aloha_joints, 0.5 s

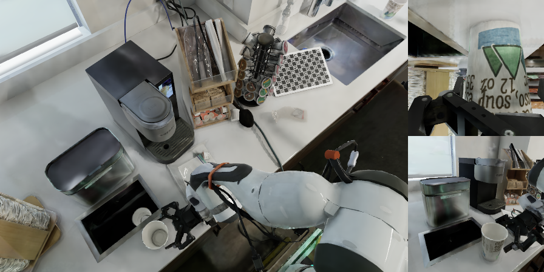R joints -15 9 28 -147 101 126 -155, 435 282 69, 20 89 -40, -97 23 1, 84. Camera 262 240 1015, 34 -30 -89, -65 -76 0
[-0.255, 0.159, 0.483, -2.563, 1.769, 2.201, -2.702, 1.00]

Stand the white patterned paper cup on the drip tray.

[-0.240, 0.209, 0.492, -2.524, 1.778, 2.251, -2.719, 1.00]
